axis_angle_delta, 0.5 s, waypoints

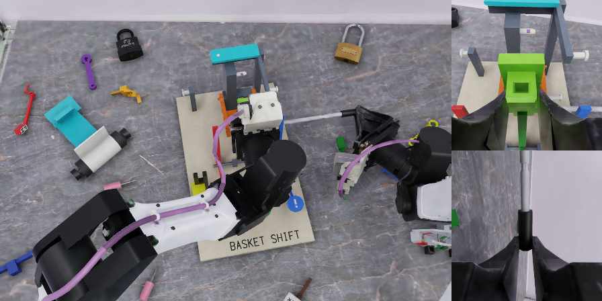R 456 -254 73, 74 63 -23, 27 4 96, 14. L 412 -26 146, 98 17 -13, 18 -98 2, 28. Camera 5 6 868, 42 1 -91, 0 -100 -1

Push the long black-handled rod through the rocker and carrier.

right gripper: 0.0
left position: 0.0 0.0 -0.8; rotation: 0.83 0.54 0.09 1.2; gripper: 0.0
